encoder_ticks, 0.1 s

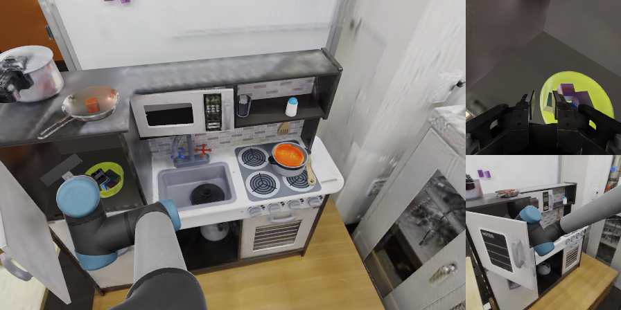R joints -172 -56 93 -175 -81 -24, 768 277 139, 70 25 -67, 50 -84 21, 24. Camera 160 -1 815, 67 -17 -72, -24 -97 1
87,1414,3106,62,1124,1773,24

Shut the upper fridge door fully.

68,1322,3221,41,1138,1759,24
